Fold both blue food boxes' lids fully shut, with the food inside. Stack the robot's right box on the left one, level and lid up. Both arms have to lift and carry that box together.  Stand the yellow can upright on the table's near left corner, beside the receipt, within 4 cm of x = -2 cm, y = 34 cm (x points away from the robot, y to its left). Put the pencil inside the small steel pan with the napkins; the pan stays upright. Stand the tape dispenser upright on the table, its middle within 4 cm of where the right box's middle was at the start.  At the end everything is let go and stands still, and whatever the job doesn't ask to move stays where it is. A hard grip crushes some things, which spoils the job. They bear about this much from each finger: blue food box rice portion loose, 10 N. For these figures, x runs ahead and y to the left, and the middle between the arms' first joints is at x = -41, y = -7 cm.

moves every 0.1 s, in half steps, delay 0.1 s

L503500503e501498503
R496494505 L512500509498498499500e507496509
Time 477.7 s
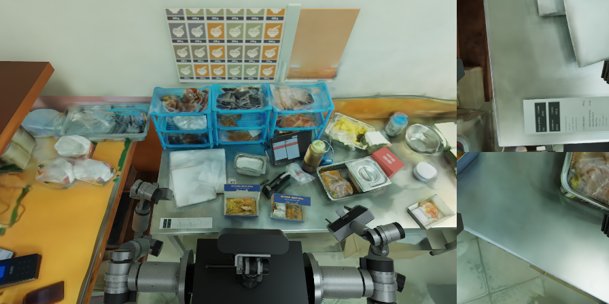C556 R615781356502583556582467546093e641777295 L415792379500596528600501496092e407775324

R496494505 L527502519495498496500e516490519
R497498503 L543500532494498493500e523486528
R499498504 L560498540494498493500e531480536
R499496504 L571498544492498493500e536476540
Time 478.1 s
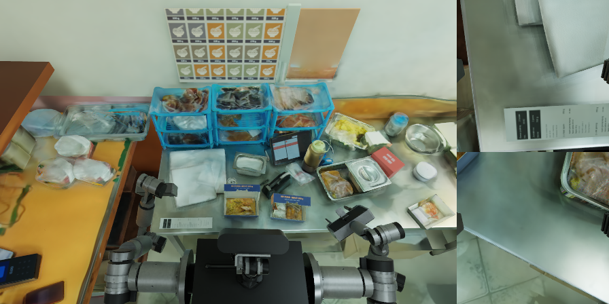C556 R615781356502583556582467546093e641777295 L425792386505597524600496497092e412772329

L583494547490498492500e543468544
L595488549490498492500e550460549
L600484547490498492500e552456550
L609480544490498494500e556448549
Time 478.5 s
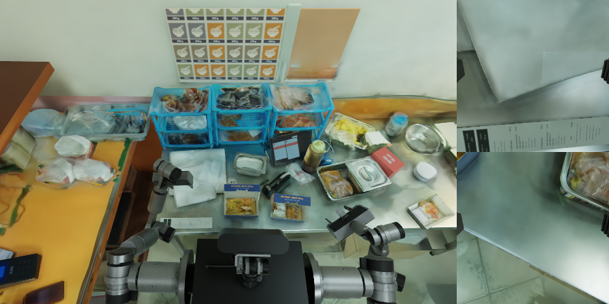C556 R615781356502583556582467546093e641777295 L445791396512598516599488499092e422764339

L612476537489498496500e559440548
L613472531490498498500e560434545
L607468524490496503500e558430539
L601468515490496505500e560426534
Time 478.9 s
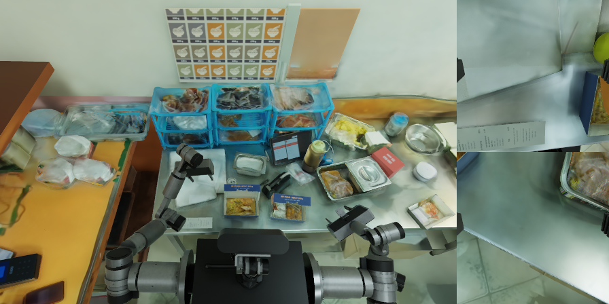C556 R615781356502583556582467546093e641777295 L471786402514599507599486502092e435751348

L595466509492496505500e558426529
L587468503493494506500e554426521
L574468498495494509500e550428515
L562472496496492511500e548430510
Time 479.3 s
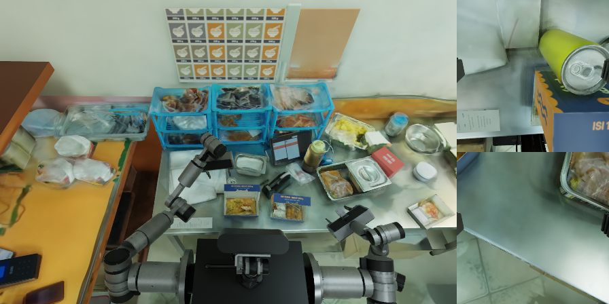C556 R615781356502583556582467546093e641777295 L492779402510600500599490507092e448735353

L551474496498492512500e544436504
L539476494500492511500e537444499
L528480494501492509500e529454498
L519486495501494509500e525462497
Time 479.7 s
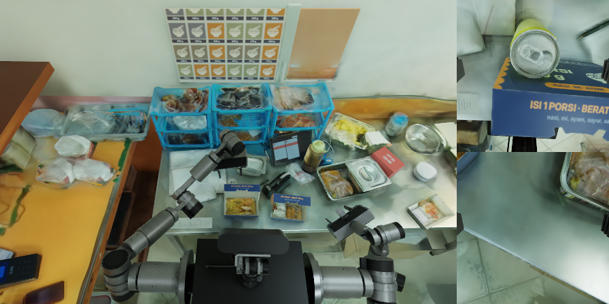C556 R615781356502583556582467546093e641777295 L500775401504600499599496512092e455725353

L511488498502494507500e519470496
L504492501500496504500e509482499
L497496503e502492501
L494498504
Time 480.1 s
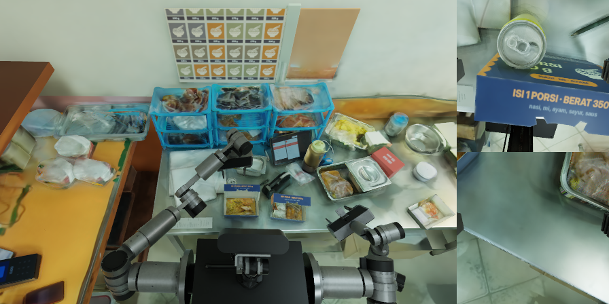C556 R615781356502583556582467546093e641777295 L503774400502600499599499514092e458720353

L492500503
L493500502
L493500502
L495500502
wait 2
L492510499
L483518500
L479524498
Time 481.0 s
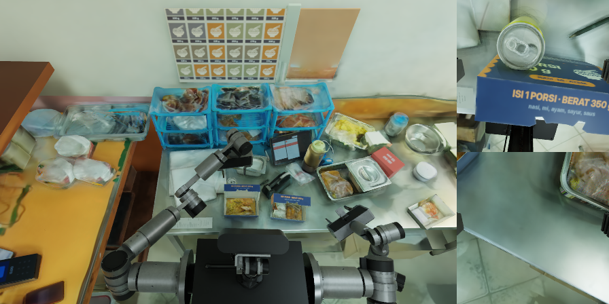C556 R615781356502583556582467546093e641777295 L501775400502600500599498514092e457722353

L485516499
L496518500
L500526500
L500530500
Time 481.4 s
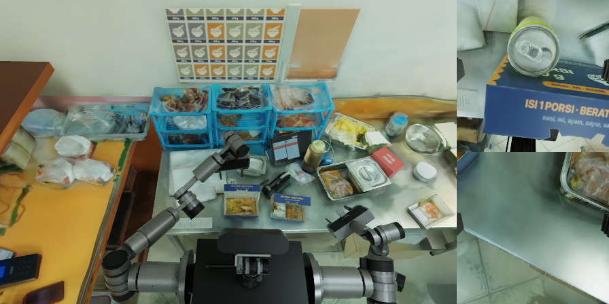C556 R615781356502583556582467546093e641777295 L500779400501600499599499514092e455726353

L498530499
L498528499
L500526500
L500522500
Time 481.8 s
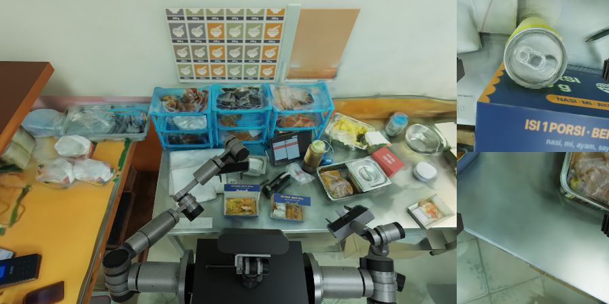C556 R615781356502583556582467546093e641777295 L500785400501600499599499514092e455729352

L498514499
L500514500
L500518500
L500518500
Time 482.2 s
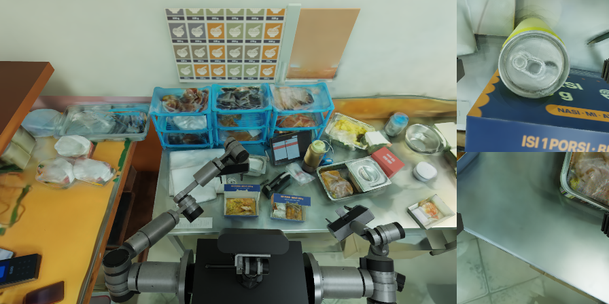C556 R615781356502583556582467546093e641777295 L500788400501600500599499515092e455731351

L500516500
L500514500
L498512499
L497510501e490502505
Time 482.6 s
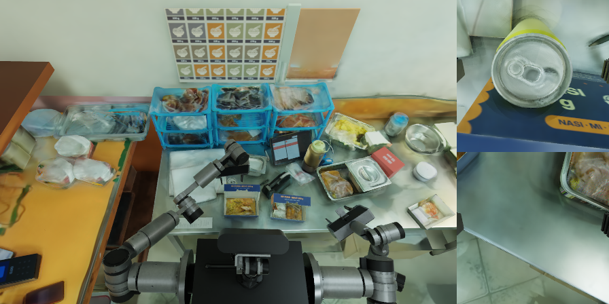C556 R615781356502582556582467546093e641777295 L500791400501600500599499515092e454733351

L499510502e490500505
L500510500
L500508500
L498508499
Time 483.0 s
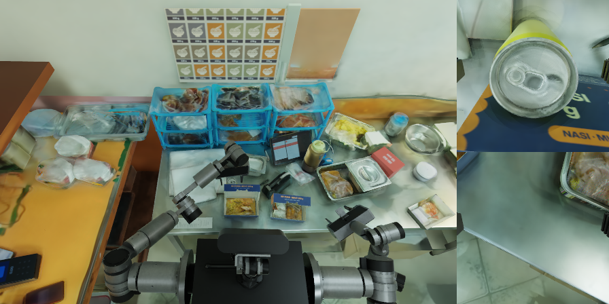C556 R615781356502582556582467546093e641777295 L500793400501600500599499514092e453733351

L500506500
L500506500
L500506500
L500506500
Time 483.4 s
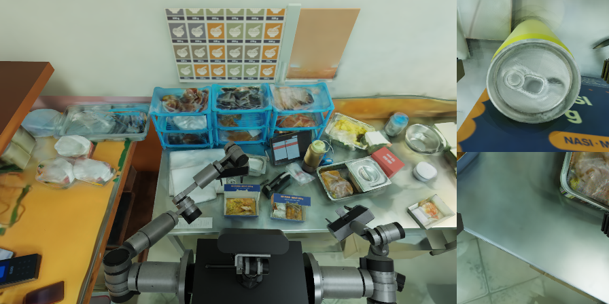C556 R615781356502582556582467546093e641777295 L500794400502600500599498514092e453734351

L500504500
L497504501
L497504501
L500506500
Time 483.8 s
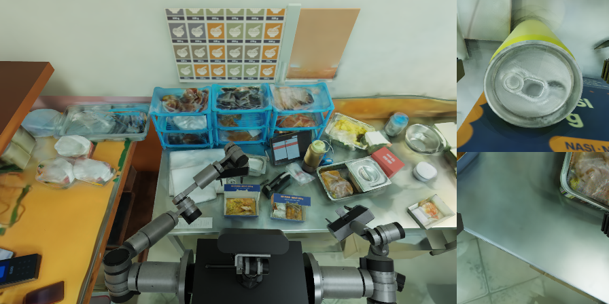C556 R615781356502582556582467546093e641777295 L500795400502600500599498514092e453734351

L500506500
L500504500
L500504500
L500506500
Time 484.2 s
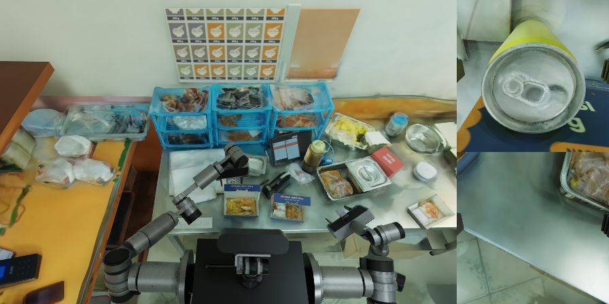C556 R615781356502582556582467546093e641777295 L500796400502600500599498514092e453735351

L500504500
hold
Le492496505
Le492496505
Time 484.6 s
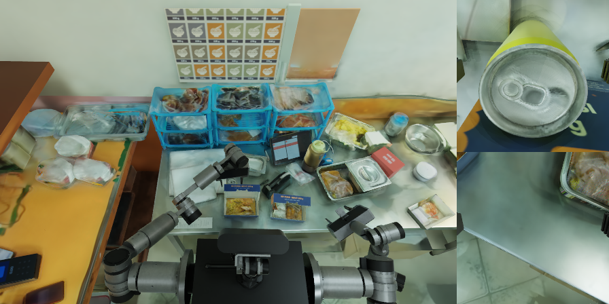C556 R615781356502582556582467546093e641777295 L500797400501600500599499514092e453735351

hold
hold
hold
hold
